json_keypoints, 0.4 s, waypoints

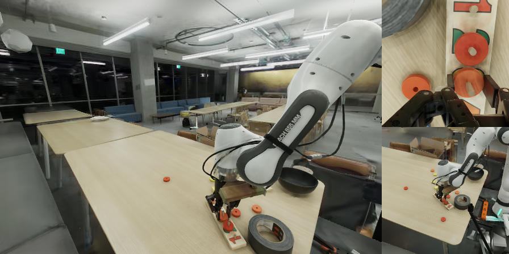R 450 145 27, 0 0 -100, 49 87 1, 36. Camera 201 562 488, 68 -69 -25, -71 -70 -1
{"arm": {"points": [449.0, 144.7, 147.1, 436.0, 120.7, 27.0, 463.2, 169.7, 27.3]}}

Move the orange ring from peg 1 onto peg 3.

{"arm": {"points": [448.3, 145.9, 146.9, 442.4, 135.2, 26.9, 454.6, 157.2, 27.0]}}
